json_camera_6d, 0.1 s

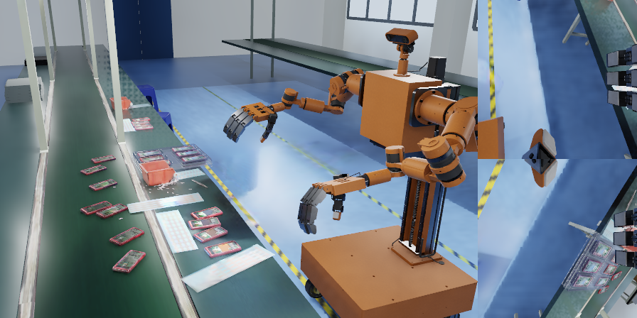R 77 -119 2488, -8 85 52, 99 14 -9, 114, tips -129 -30 147, -227 -162 111, -205 -196 107, -177 -221 95. L 343 225 1681, 25 94 23, -46 32 -83, 115, tips -131 41 142, -208 171 112, -183 202 110, -152 224 100. Base. Camera 872, 0 -94 -34
{"right": {"position": [0.077, -0.119, 2.488], "rotation": [0.150, -0.508, 0.848, 0.986, 0.145, -0.088], "gripper": 0.114, "thumb": [-0.129, -0.030, 0.147], "index": [-0.227, -0.162, 0.111], "middle": [-0.205, -0.196, 0.107], "ring": [-0.177, -0.221, 0.095]}, "left": {"position": [0.343, 0.225, 1.681], "rotation": [0.856, -0.099, -0.508, -0.455, 0.322, -0.830], "gripper": 0.115, "thumb": [-0.131, 0.041, 0.142], "index": [-0.208, 0.171, 0.112], "middle": [-0.183, 0.202, 0.110], "ring": [-0.152, 0.224, 0.100]}, "base": [0.000, 0.000, 0.000]}

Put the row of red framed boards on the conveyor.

{"right": {"position": [0.077, -0.119, 2.488], "rotation": [0.150, -0.508, 0.848, 0.986, 0.145, -0.088], "gripper": 0.114, "thumb": [-0.129, -0.030, 0.147], "index": [-0.226, -0.162, 0.111], "middle": [-0.204, -0.195, 0.108], "ring": [-0.176, -0.221, 0.095]}, "left": {"position": [0.343, 0.225, 1.681], "rotation": [0.856, -0.101, -0.507, -0.454, 0.321, -0.831], "gripper": 0.114, "thumb": [-0.131, 0.041, 0.142], "index": [-0.207, 0.171, 0.112], "middle": [-0.182, 0.201, 0.111], "ring": [-0.152, 0.224, 0.100]}, "base": [0.010, 0.000, -0.003]}
